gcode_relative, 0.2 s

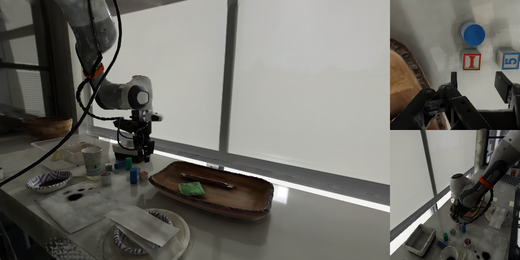R 576 118 98, 0 0 -100, 26 97 0, 52. Camera 1 -468 407, 85 49 -21, 50 -86 3

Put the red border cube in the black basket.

G91 G1 X1.2 Y0.5 Z-10.3 A0.0 B0.0 C0.0 S52.4
